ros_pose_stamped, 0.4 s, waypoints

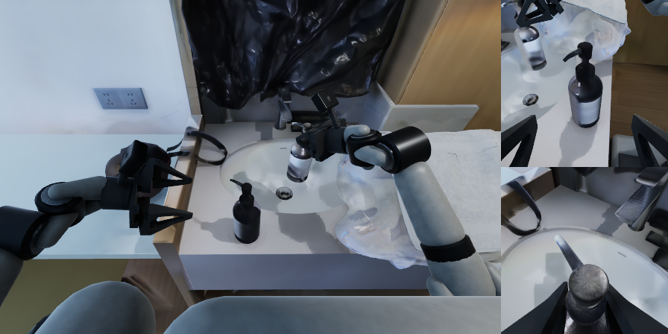R 554 -79 150, 69 52 -50, 60 -80 1, 30. L 355 179 166, 17 -94 -30, -98 -18 -1, 81. Base. Camera 65 59 538, 70 0 -71, 0 -100 0
right_pose: {position: {x: 0.5536, y: -0.0785, z: 0.1495}, orientation: {x: -0.822, y: -0.275, z: -0.473, w: 0.155}}
right_gripper: {position: 0.0296}
left_pose: {position: {x: 0.3547, y: 0.1789, z: 0.1661}, orientation: {x: 0.617, y: -0.521, z: 0.455, w: 0.375}}
left_gripper: {position: 0.0805}
base: {forward: 0.0000, left: 0.0000, turn_left: 0.000}

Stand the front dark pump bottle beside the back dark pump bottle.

right_pose: {position: {x: 0.5460, y: -0.0760, z: 0.1630}, orientation: {x: -0.814, y: -0.288, z: -0.474, w: 0.175}}
right_gripper: {position: 0.0000}
left_pose: {position: {x: 0.3547, y: 0.1788, z: 0.1660}, orientation: {x: 0.617, y: -0.521, z: 0.455, w: 0.375}}
left_gripper: {position: 0.0812}
